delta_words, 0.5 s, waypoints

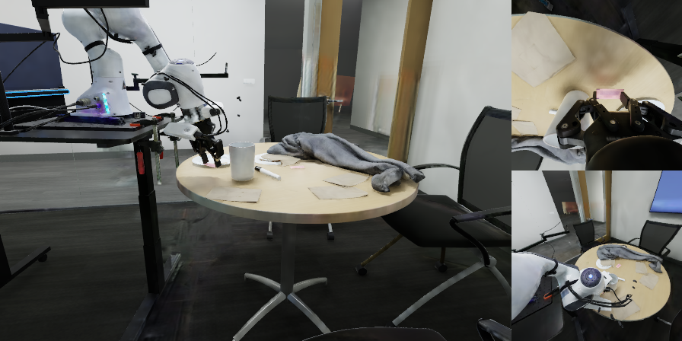R -153 277 988, 18 95 24, -78 -1 63, 60. Camera 332, 0 29 96, 100 0 0

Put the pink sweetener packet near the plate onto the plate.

R right 38 up 8 away 176 tipnear 5 cw 35 tipleft 7 close 40
